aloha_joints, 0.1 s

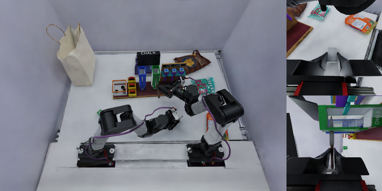R joints 20 101 27 74 -30 90, 332 -56 173, 64 77 -1, -1 0 -100, 12. L joints -74 117 46 53 -14 -3, 178 -156 47, 49 -81 -31, -86 -51 -2, 32. Camera -171 40 954, 49 0 -87, -1 -100 0
[-1.283, 2.043, 0.796, 0.926, -0.242, -0.054, 0.39, 0.351, 1.755, 0.464, 1.291, -0.522, 1.569, 0.15]

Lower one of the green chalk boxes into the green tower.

[-1.256, 1.760, 0.733, 0.706, -0.304, -0.121, 0.23, 0.351, 1.755, 0.464, 1.291, -0.522, 1.569, 0.00]
